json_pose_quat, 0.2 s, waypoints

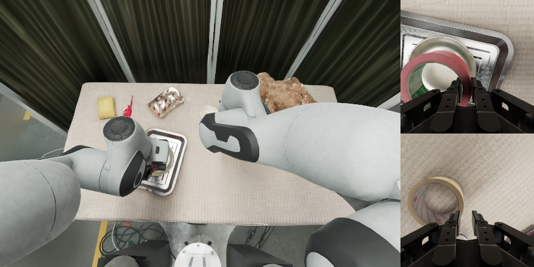R 505 -77 89, -1 5 -100, -73 68 4, 18. L 364 187 82, -2 0 -100, -100 -2 2, 14. Camera 185 -4 837, 39 2 -92, 5 -100 -1
{"right": {"position": [0.505, -0.077, 0.089], "rotation": [0.005, -0.400, 0.916, 0.024], "gripper": 0.018}, "left": {"position": [0.364, 0.187, 0.082], "rotation": [0.006, 0.713, -0.701, -0.006], "gripper": 0.014}}

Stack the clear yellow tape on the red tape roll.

{"right": {"position": [0.503, -0.090, 0.094], "rotation": [0.000, -0.397, 0.918, 0.002]}, "left": {"position": [0.369, 0.179, 0.076], "rotation": [-0.001, 0.718, -0.696, -0.001], "gripper": 0.000}}
